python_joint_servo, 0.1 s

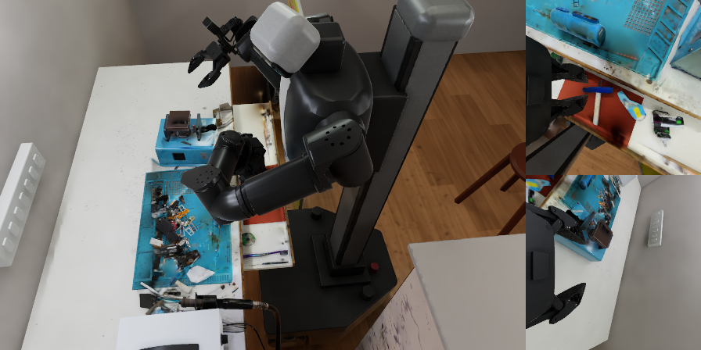R joints 4 -7 -47 -130 31 47 93, 374 -442 205, 76 32 -57, 39 -92 0, 92. L joints -71 6 -111 -100 133 49 65, 180 -50 -4, -1 1 -100, -91 -42 0, 29. Camera 221 716 1107, -6 -61 -79, -100 9 0
right.servo_j([0.071, -0.126, -0.823, -2.276, 0.533, 0.826, 1.624])
right.gripper.move(0.092)
left.servo_j([-1.247, 0.108, -1.937, -1.737, 2.324, 0.855, 1.130])
left.gripper.move(0.029)

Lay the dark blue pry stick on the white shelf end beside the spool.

left.servo_j([-1.241, 0.100, -1.931, -1.731, 2.300, 0.880, 1.113])
left.gripper.move(0.028)
